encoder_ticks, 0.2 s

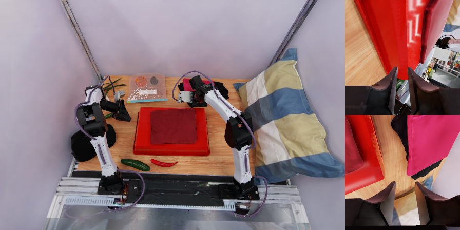R joints 27 125 111 -52 12 -66, 484 -135 123, 46 -1 -89, 89 1 46, 35. L joints 18 130 104 -87 54 33, 356 289 107, 3 -84 -55, -5 -55 83, 19. Camera -166 32 995, 53 1 -85, 3 -100 1
2353,3467,3316,1452,2189,1300,35,2256,3522,3226,1054,2661,2422,19

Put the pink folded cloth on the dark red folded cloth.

2328,3539,3337,1533,2174,1255,36,2256,3522,3226,1054,2661,2422,19
